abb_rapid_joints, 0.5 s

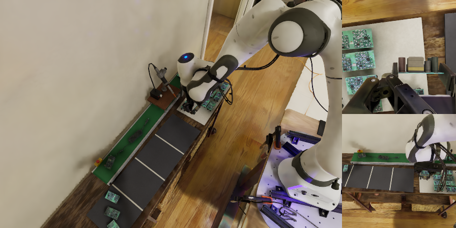R joints -29 45 15 -113 -26 144 15, 508 -131 76, -22 -2 -98, 17 98 -6, 62. Camera 311 430 993, 27 -43 -86, -85 -53 0
MoveAbsJ [-29.2,44.6,15.2,-113.5,-25.7,143.7,15.1], vmax, fine, tool0;
g_MoveTo 61.7;

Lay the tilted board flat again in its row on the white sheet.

MoveAbsJ [-17.1,40.3,6.7,-119.7,-27.4,151.4,39.8], vmax, fine, tool0;
g_MoveTo 21.7;
